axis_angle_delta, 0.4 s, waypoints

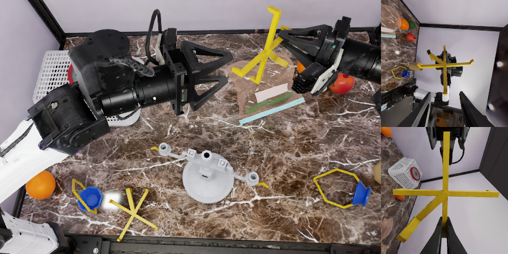R 361 -129 423, 39 92 0, 20 -8 98, 8. L 275 -16 452, 38 -91 -17, 17 -11 98, 50. Camera -6 -5 850, 41 8 -91, 4 -100 -7

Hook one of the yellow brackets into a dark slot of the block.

right position: -0.1 0.1 0.4; rotation: 0.21 -0.88 0.42 0.8; gripper: 0.0
left position: 1.3 -3.5 -0.5; rotation: -0.86 0.38 -0.35 2.2; gripper: 5.0
